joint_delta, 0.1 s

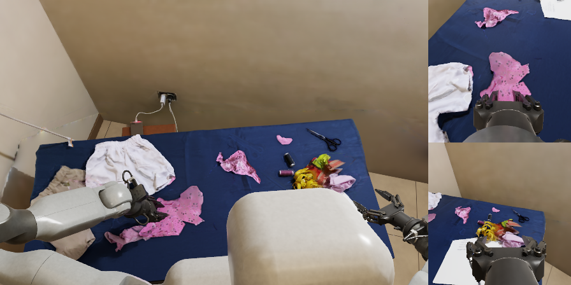R joints 83 -75 -86 116 4 -30 -79, 294 -444 187, 75 33 -58, 37 -93 -4, 89. L joints 131 27 -55 -113 -63 19 11, 330 221 64, 13 -40 -91, -90 -43 6, 38. Camera -8 54 1264, 44 -2 -90, -7 -100 -1

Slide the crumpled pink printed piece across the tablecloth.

L528566469526500481512500
